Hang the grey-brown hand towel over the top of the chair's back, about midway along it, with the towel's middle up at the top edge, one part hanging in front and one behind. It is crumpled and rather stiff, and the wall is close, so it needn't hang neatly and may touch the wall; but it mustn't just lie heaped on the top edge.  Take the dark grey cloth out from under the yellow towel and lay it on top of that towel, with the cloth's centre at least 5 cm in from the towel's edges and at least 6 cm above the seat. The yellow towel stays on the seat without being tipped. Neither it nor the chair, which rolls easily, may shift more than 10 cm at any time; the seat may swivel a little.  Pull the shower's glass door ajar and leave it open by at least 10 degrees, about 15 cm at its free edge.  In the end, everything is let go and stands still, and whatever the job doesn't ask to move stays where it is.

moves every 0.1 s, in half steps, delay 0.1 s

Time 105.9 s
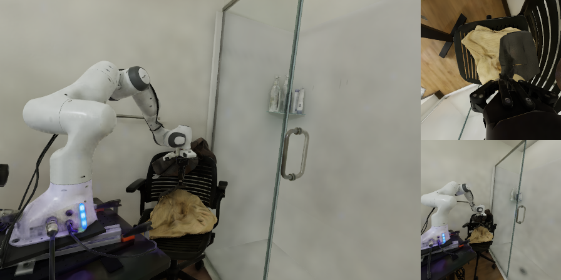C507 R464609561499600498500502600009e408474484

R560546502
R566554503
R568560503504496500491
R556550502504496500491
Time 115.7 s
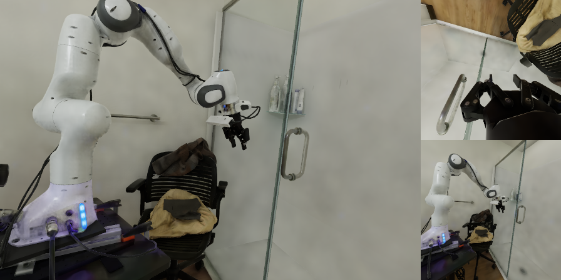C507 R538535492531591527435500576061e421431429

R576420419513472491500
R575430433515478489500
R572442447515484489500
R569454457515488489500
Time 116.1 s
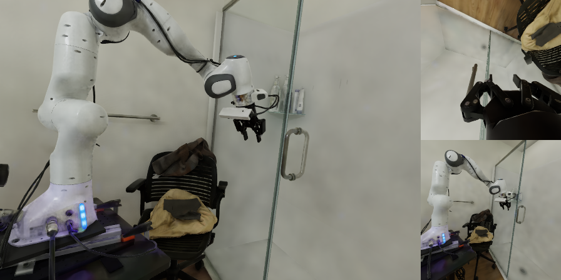C507 R550523478533587537426500567061e421430423

R550472478511492493500
R558478480513496489500
R567484483515500487500
R574488481517504487500
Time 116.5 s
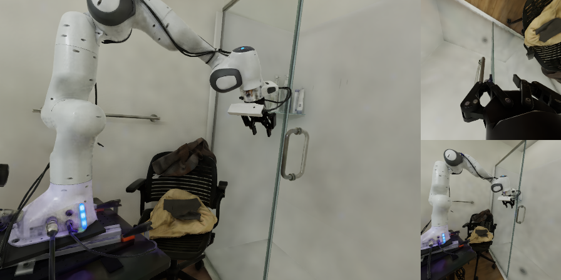C507 R557516472537582544423500564061e423431422

R569492483515504487500
R565496489513506489500
R556500496513506489500
R552500500511506491500
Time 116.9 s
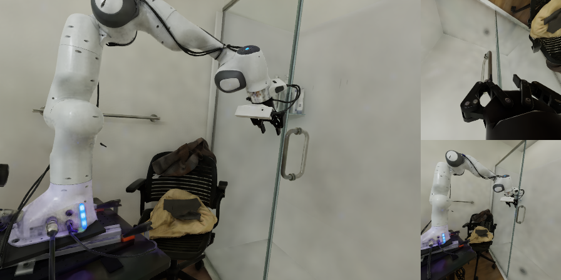C507 R565514468543575550424500566061e426432423

R546502501509506491500
R542504501509506493500
R540504503507506492500
R538504501507506492500
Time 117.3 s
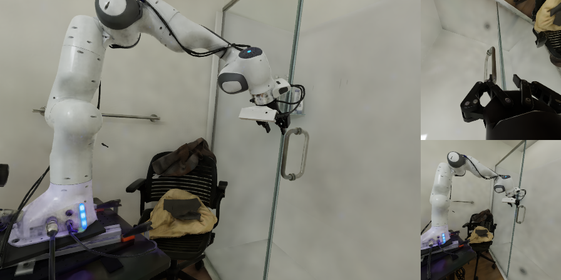C507 R569513467547571553426499567061e428433425

R538504501507508492500
R536506501507508492500
R530506502502506494500
R524508502500504496500
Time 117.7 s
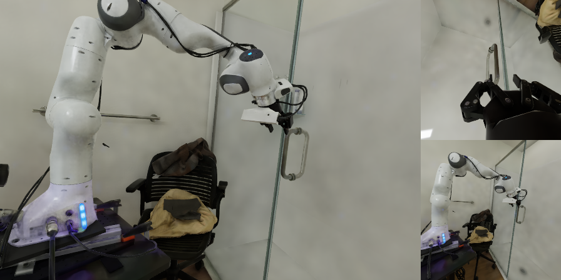C507 R572512466549568554427499568061e429433425

R522508504
R520508505
R518508505
R518508505
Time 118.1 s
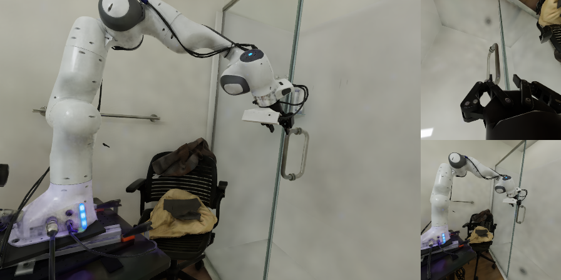C507 R573512466550568554427499568061e430434426

R516508503
R512508501
R508504501
hold
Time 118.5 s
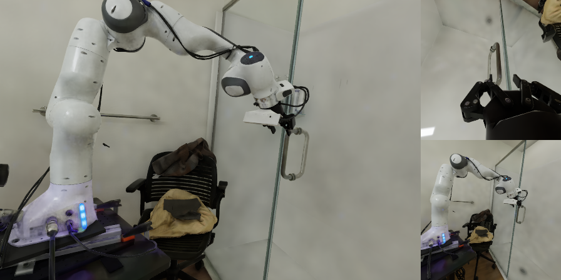C507 R575513467551567553428500569061e431435427

hold
R498496500
R496496500
R496498500
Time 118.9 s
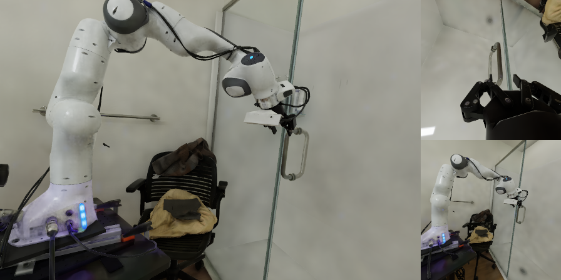C507 R576513467551567553428500569061e432435428

R496498500
R496498500
R496498500
R496498500
R496498500
R496498500
R496498500
R496498500
R496498500
R496500500
R496500500
R496502500
R496502500
R496504500
R509522515
R522538530
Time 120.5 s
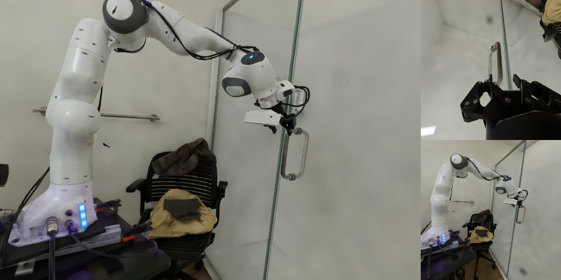C507 R575513467551567553428500569061e432435428

R535554541
R547562540
R556560536
R552544524
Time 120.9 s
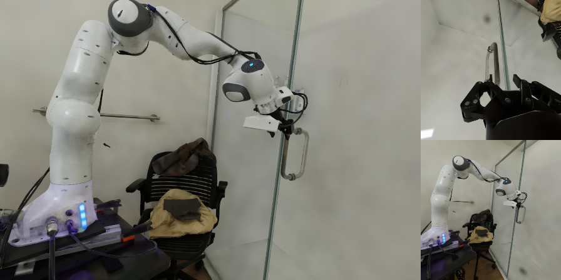C507 R576519472550567555427498569061e434437430

R551536522
R547528519
R543524517
R541524517
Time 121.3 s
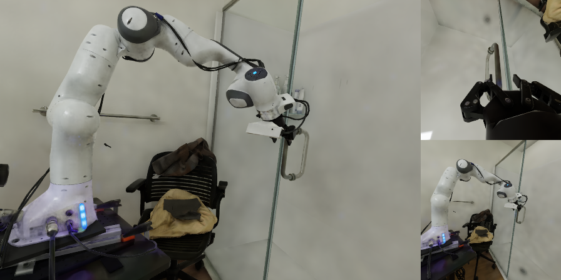C507 R579524475550567554428498569061e438440434

R539524515
R537522515
R537522515
R535522515
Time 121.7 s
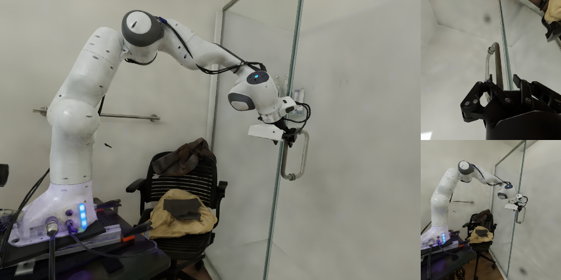C507 R581526476550567554428498569061e440442436

R533518512
R529516508
R528512506
R524510504
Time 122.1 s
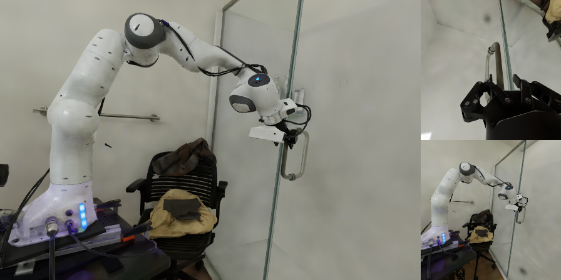C507 R583528478550567554428498569061e442444437

R524508504
R522508504
R520508503
R516508503
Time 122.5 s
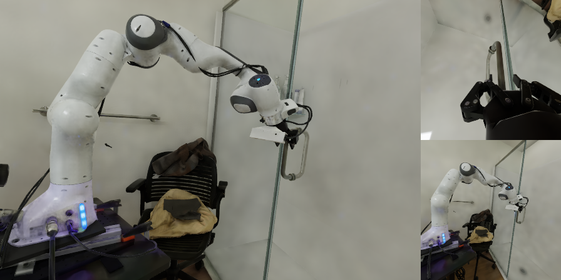C507 R584528478551567554428499569061e443444437

R510504503
R504500500
hold
R498496500
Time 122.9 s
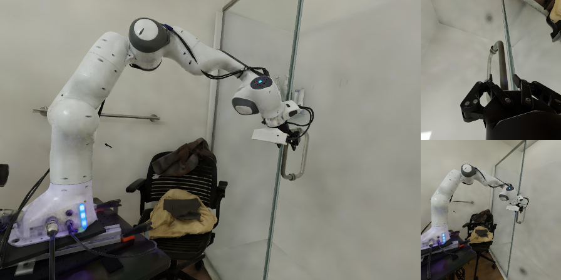C507 R586529478551567553428500569061e444446439

R496496500
R496498500
R494498500
R494498500
R494498500
R494498500
R494498500
R494498500
R494498500
R494498500
R494500500
R494500500
R496500500
hold
